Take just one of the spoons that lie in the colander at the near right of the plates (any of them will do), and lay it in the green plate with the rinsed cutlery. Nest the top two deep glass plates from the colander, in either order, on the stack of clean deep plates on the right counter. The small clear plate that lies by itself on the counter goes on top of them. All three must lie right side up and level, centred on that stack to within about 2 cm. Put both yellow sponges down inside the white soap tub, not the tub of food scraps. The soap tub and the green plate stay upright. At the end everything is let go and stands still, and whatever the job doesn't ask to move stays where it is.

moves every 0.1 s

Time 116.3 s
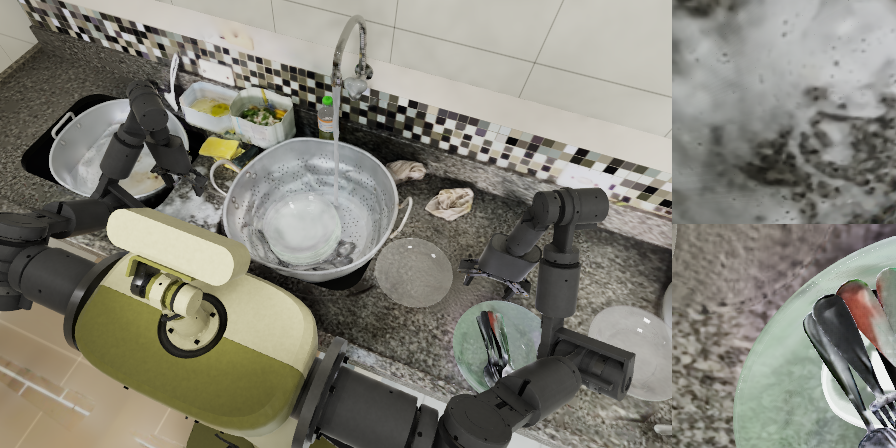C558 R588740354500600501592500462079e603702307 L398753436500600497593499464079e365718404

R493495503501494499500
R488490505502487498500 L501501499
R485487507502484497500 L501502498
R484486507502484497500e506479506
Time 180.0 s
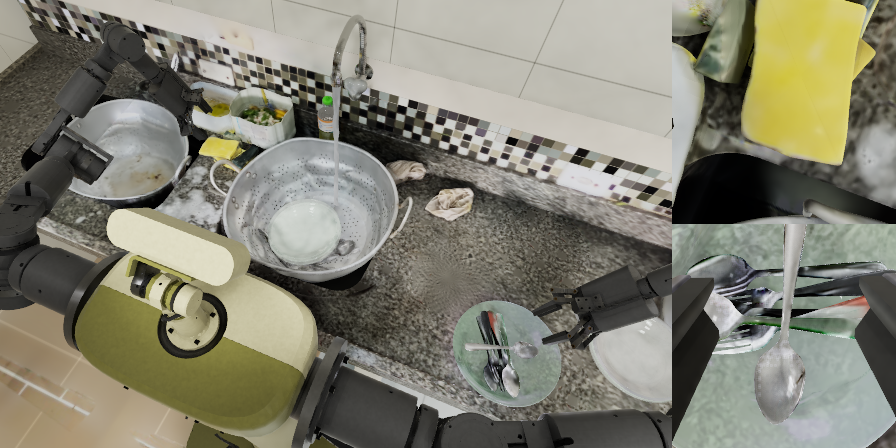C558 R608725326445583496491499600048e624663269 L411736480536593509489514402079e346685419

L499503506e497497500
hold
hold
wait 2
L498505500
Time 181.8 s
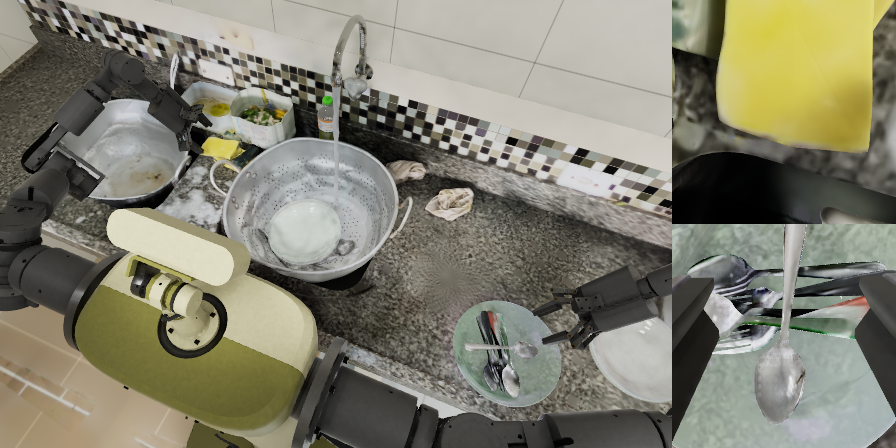C558 R608725326445583496491499600048e624663269 L406753482538592511481519404079e339693414

L500512502
L501512502
L502513502
L502513502
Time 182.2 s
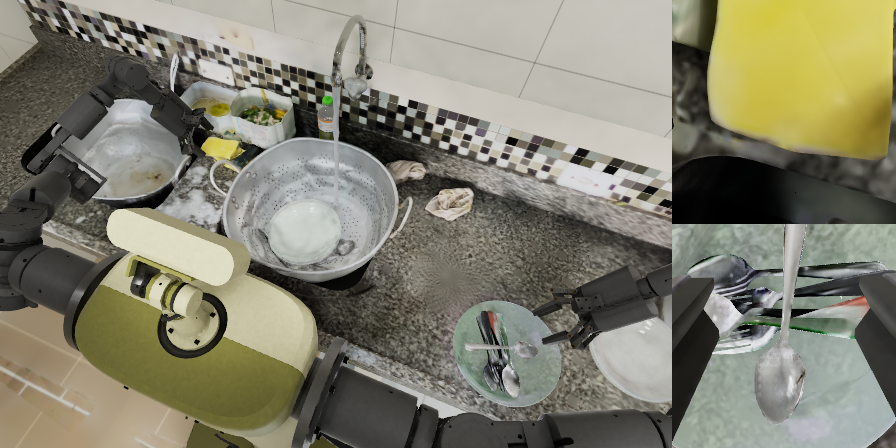C558 R608725326445583496491499600048e624663269 L406758483538592512482520404079e340695414

L502512502
L502512502
L502513502
L501508501500500500495
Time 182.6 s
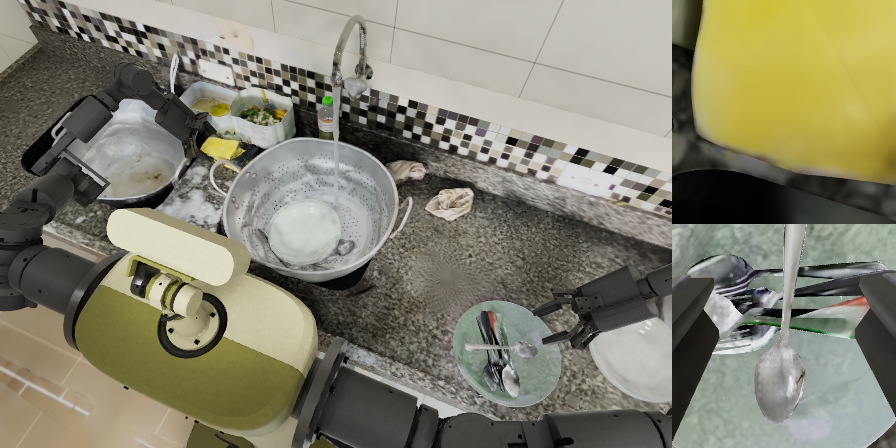C558 R608725326445583496491499600048e624663269 L407762484538592512482520404079e341697413

L500502500500500500495
L500500501500500500495
L500500500500500500492
L501500500500500500492
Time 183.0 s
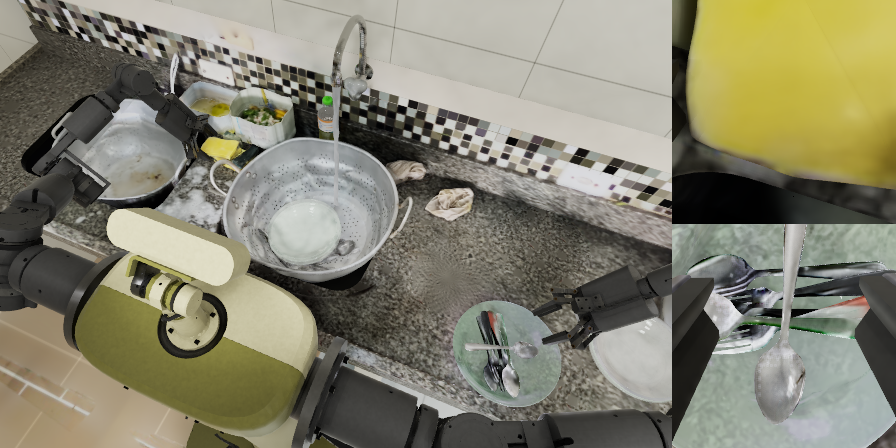C558 R608725326445583496491499600048e624663269 L407763484539592511482520404072e341697413

L500500500500500500492
L500500500500500500492
L500500500500500500492
L500500500500500500492
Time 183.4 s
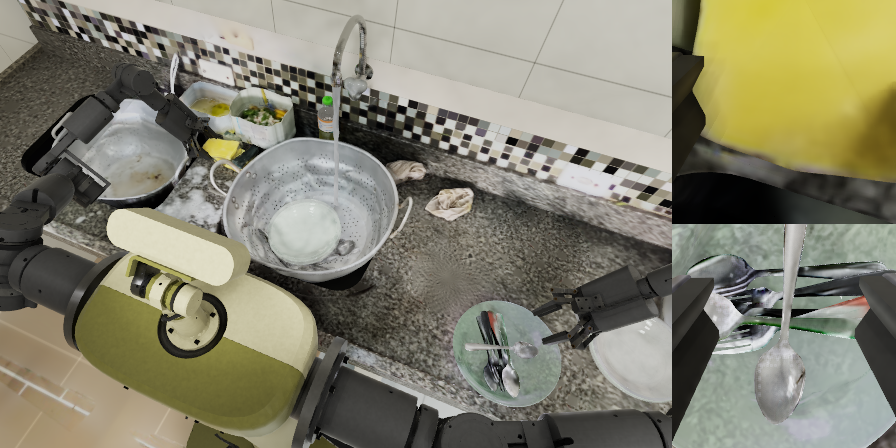C558 R608725326445583496491499600048e624663269 L407763484538592511482520404059e341697413

L500500500500500500492
L500500500500500500495
L500500500500500500495
L500500500500500500506
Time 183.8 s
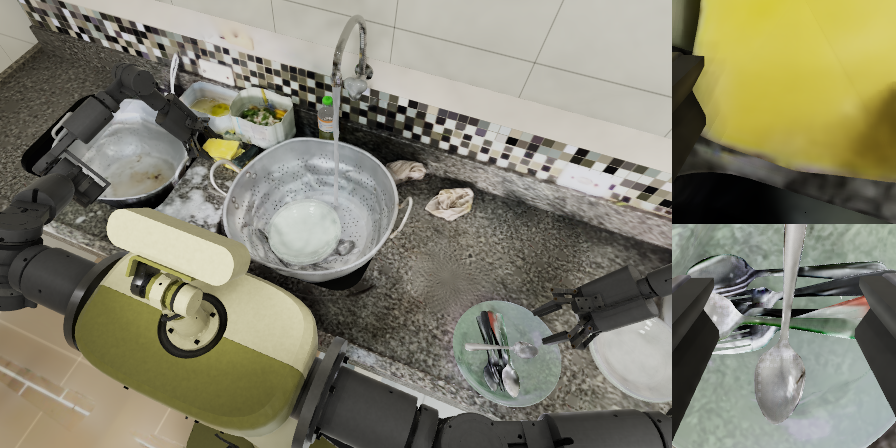C558 R608725326445583496491499600048e624663269 L407763484538592511482520404059e341697413

hold
L498485500
L495471500
L493461504501501501500
L493455506502502501500
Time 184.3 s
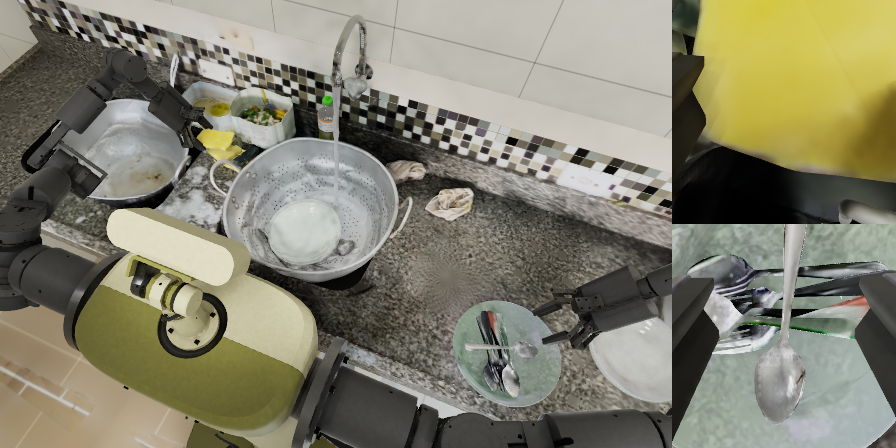C558 R608725326445583496491499600048e624663269 L405753484537592512480520404059e341692415

L495460517507506504500
L496468527511510508500
L498474530512510509500
L499478531512510508500
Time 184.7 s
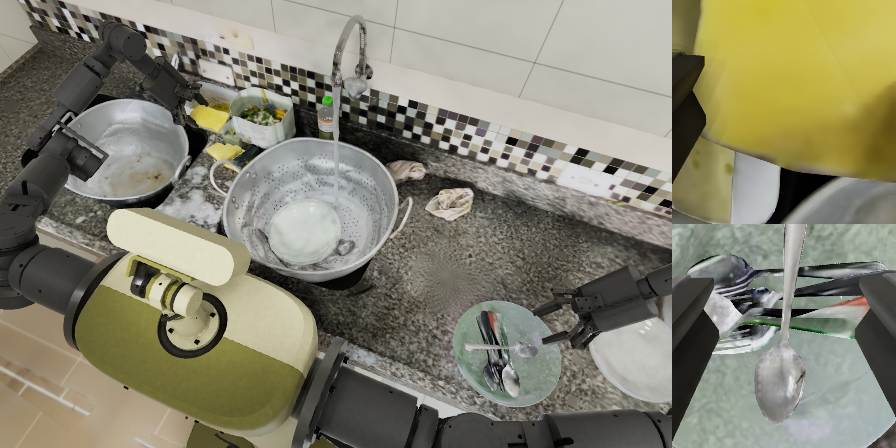C558 R608725326445583496491499600048e624663269 L403737495530593521464532412059e346681419

L499480531512510508500
L499479532512510509500
L499479531512510509500e519488505
L500479531512510508500e517491503
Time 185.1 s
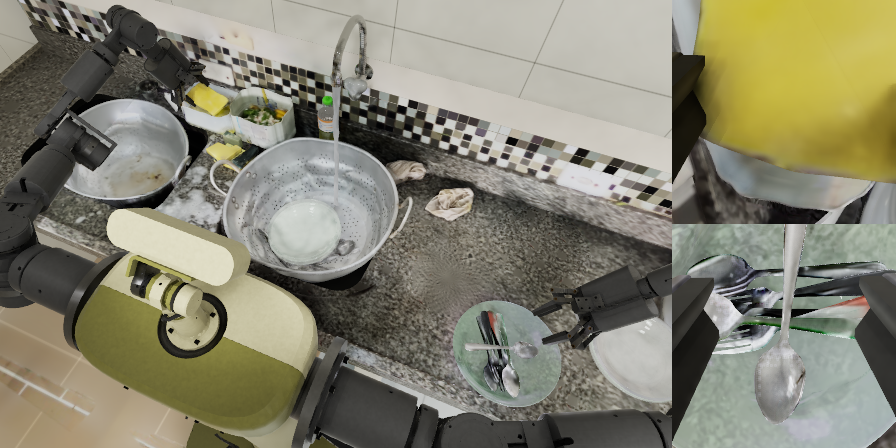C558 R608725326445583496491499600048e624663269 L403730507522592533448540424059e352675422

L499480531512511508500
L499479530512511509500
L499482527511509508500
L500484524509507506500
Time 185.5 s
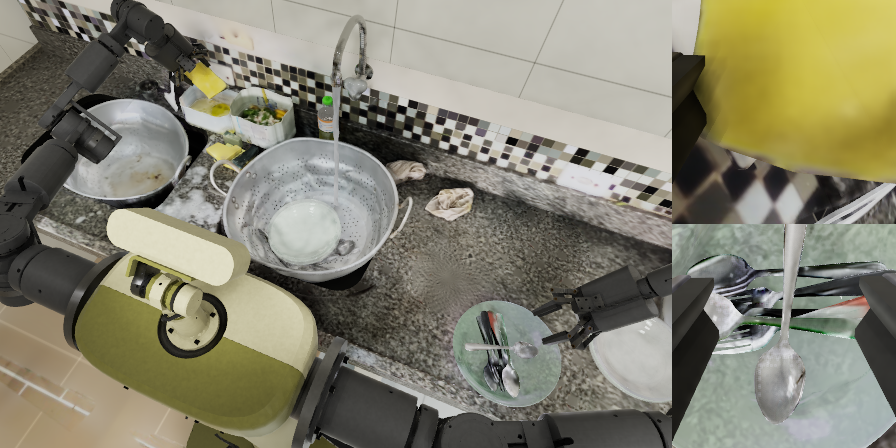C558 R608725326445583496491499600048e624663269 L402721522517587547431544443059e357670423

L500492512505504503500
L501497502e504504500
Le505504500
hold
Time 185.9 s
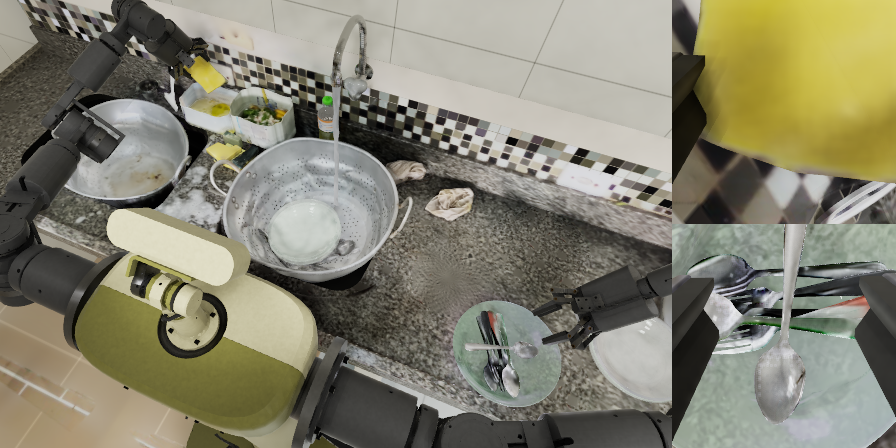C558 R608725326445583496491499600048e624663269 L402719524517585549428545446059e358670423

hold
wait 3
L500506500500500503500
L500512500500500505500
L500514500500500505500
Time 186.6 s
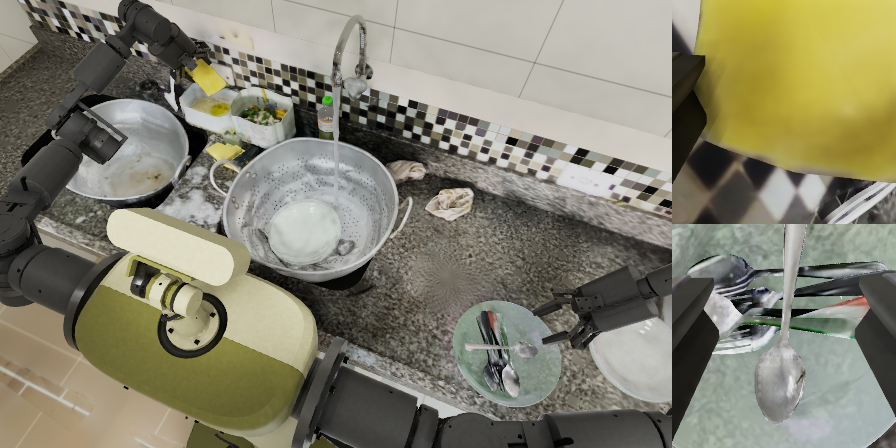C558 R608725326445583496491499600048e624663269 L402721524514586549427542447058e359670423

L500514500500500505500
L501510500500500504500
L501509500500500504500e511509499
L501512500501500505500e513511499
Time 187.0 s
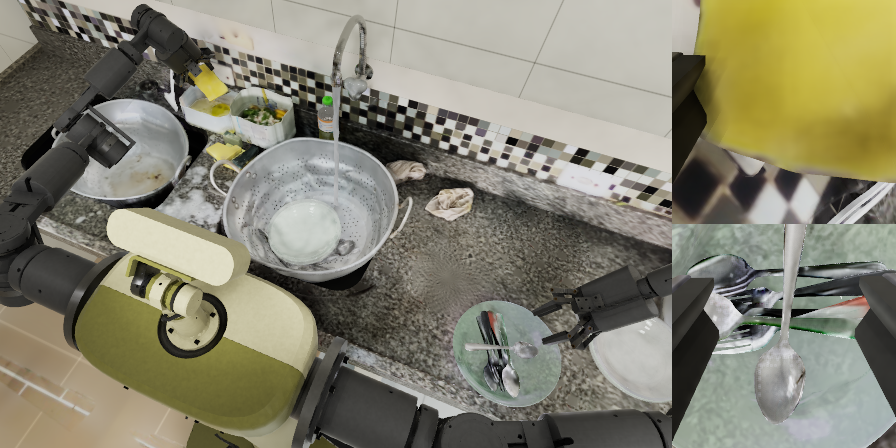C558 R608725326445583496491499600048e624663269 L403727524507586550424537447058e364673423

L501514500500500505500
L500514500500500505500
L501514500501500506500
L500514500500500506500
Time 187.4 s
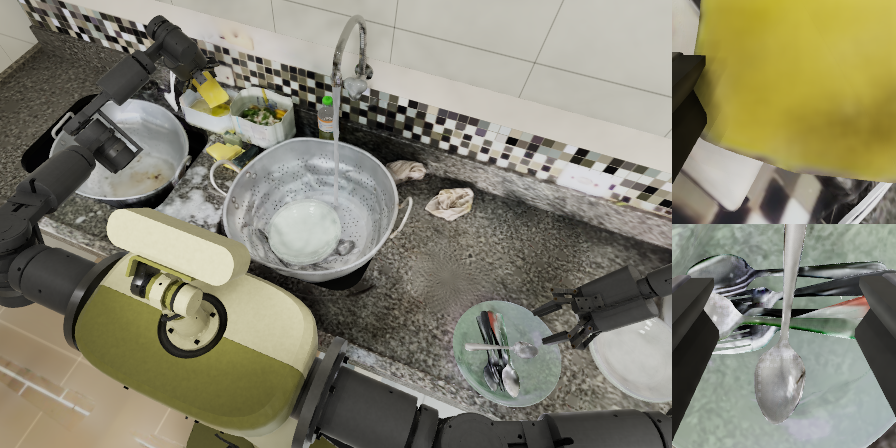C558 R608725326445583496491499600048e624663269 L402732524501587550421531447058e367675422

L501511500500500504500
L501511500501500504500
L501513500500500505500
L502514500500500505500e515507498
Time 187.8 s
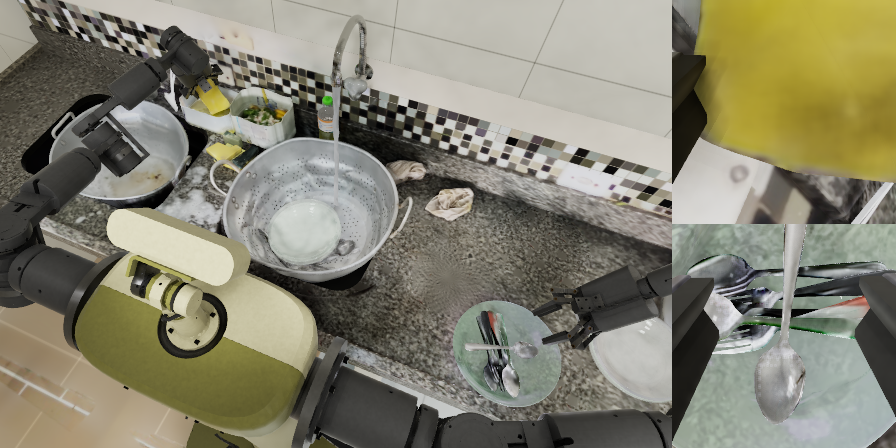C558 R608725326445583496491499600048e624663269 L403739524493586550419525447058e371677422

L502513500501500504500e514509497
L502513500500500504500
L500509499500500503500
L502508499500500502500
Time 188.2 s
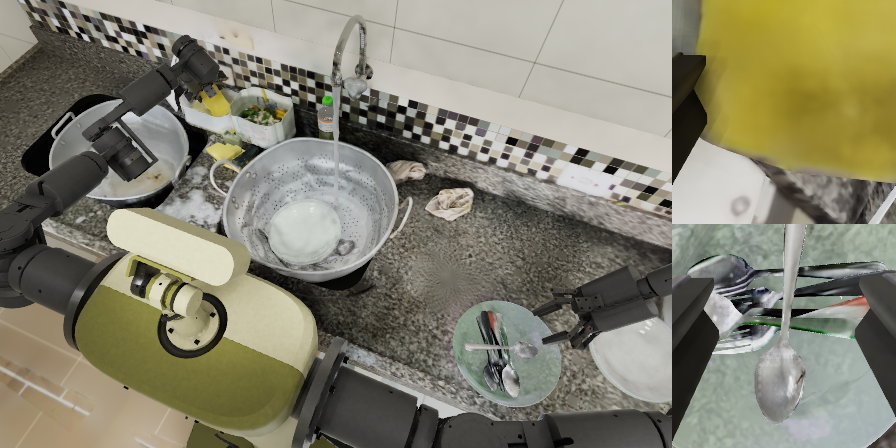C558 R608725326445583496491499600048e624663269 L404743524489586551418521447058e376680421

L503513500500500503500
L502510500
L503510499500500502500
L502513499500500503500
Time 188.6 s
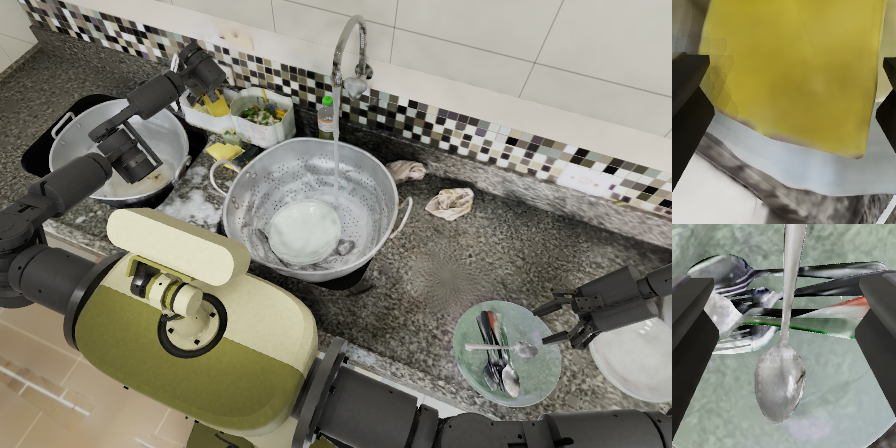C558 R608725326445583496491499600048e624663269 L404748524486585551417518447055e379680420

L504513500500500503506
L503513500500500502506
L502507499500500501514e505506498
L500502500500500500515
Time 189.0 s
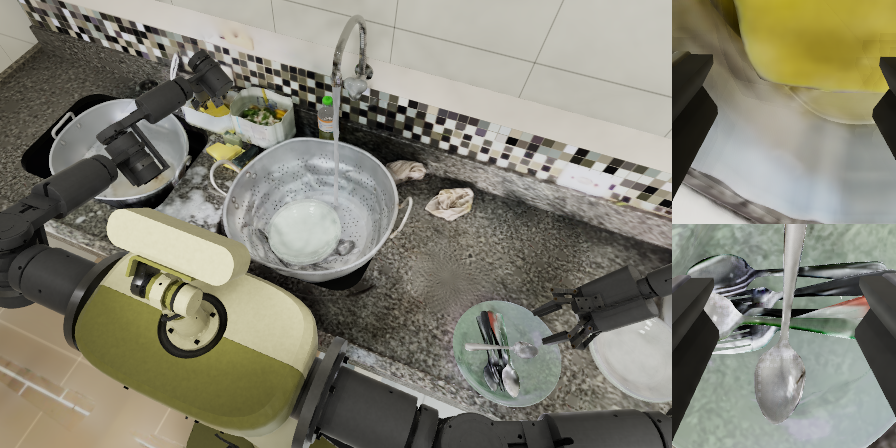C558 R608725326445583496491499600048e624663269 L405752524484584551417516447059e383681420

L500500500500500500513
hold
hold
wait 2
L501488499
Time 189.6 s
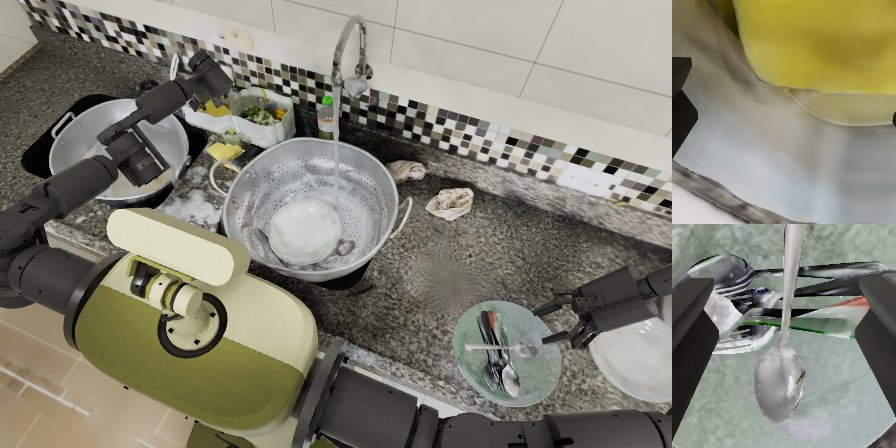C558 R608725326445583496491499600048e624663269 L405752524484584551417516447066e383681419

L501477498
L501469497
L500466495
L500462491
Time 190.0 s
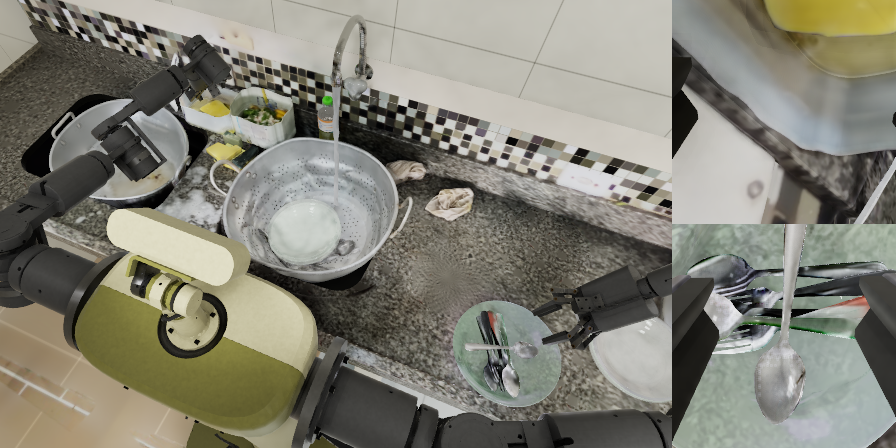C558 R608725326445583496491499600048e624663269 L406738521483584551416515447066e381677421

L499458487
L498464488500500500505
L498471489500500500505
L499484494500500500505
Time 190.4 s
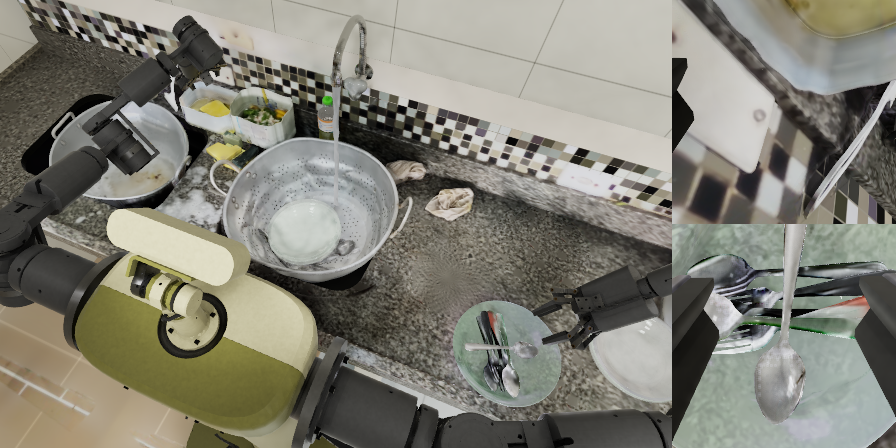C558 R608725326445583496491499600048e624663269 L405724516483584551416515447069e378675421

L500496499e502503499
Le503504499
hold
hold
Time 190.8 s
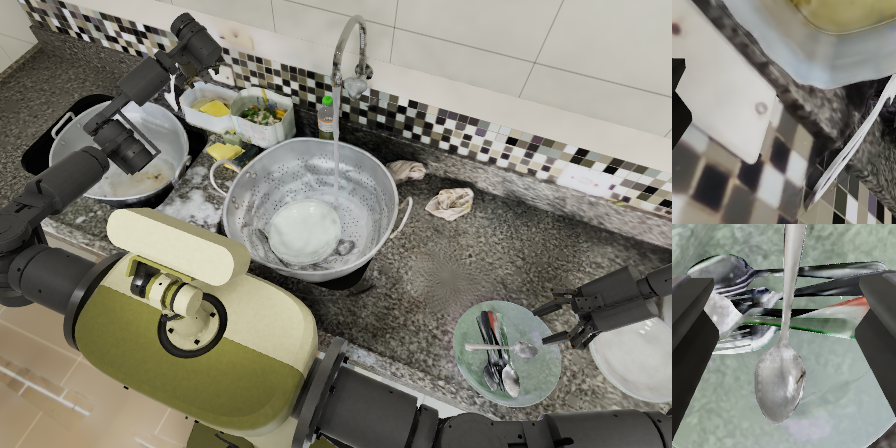C558 R608725326445583496491499600048e624663269 L405723516484584551417516447069e378675421

hold
L502504497499499498500e499504500
L507513487496497492500e497511499
L513523476492495485500e494519498
L517529467488493480500e492524496
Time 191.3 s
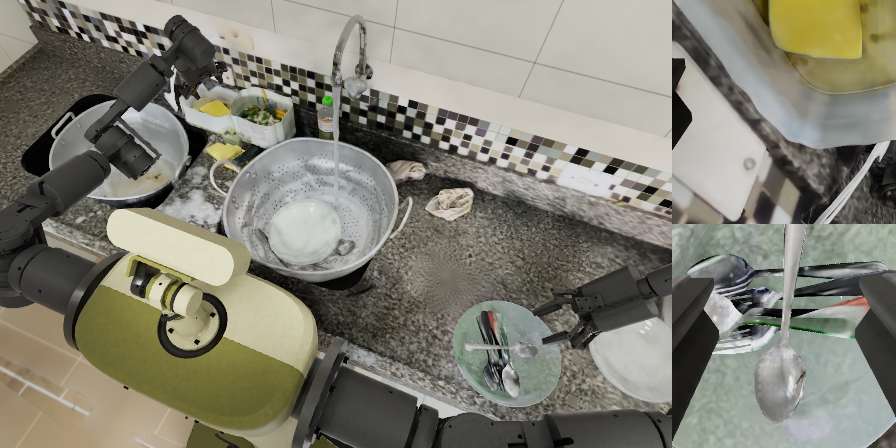C558 R608725326445583496491499600048e624663269 L410730509495590543423524441069e376681420

L518528460485491477500e491528494
L516523458484490475500e490531492
L512517459485489475500e489533490
L506512462486488476500e489533488
